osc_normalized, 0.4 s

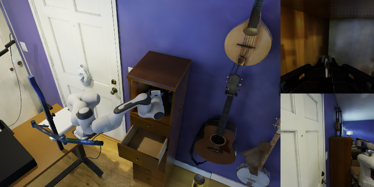R 406 379 -151, -69 72 -1, 72 69 3, 6. Camera 1179 -681 856, -50 59 -64, 77 64 -1

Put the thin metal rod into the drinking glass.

[0.252, -0.145, -0.015, -0.039, -0.040, -0.021, 0.99]
